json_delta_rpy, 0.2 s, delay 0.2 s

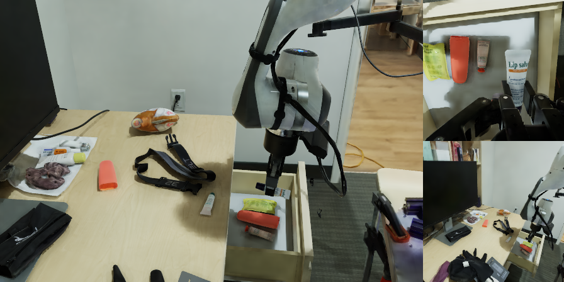R 361 -307 -14, 10 0 -100, 5 100 1, 19. Camera 315 563 631, 18 -84 -51, -98 -21 0

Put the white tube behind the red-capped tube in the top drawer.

{"arm": {"position": {"x": 0.3, "y": -0.2, "z": -26.2}, "rotation": {"roll": -0.2, "pitch": 0.2, "yaw": -0.1}, "grip": 0.00}}
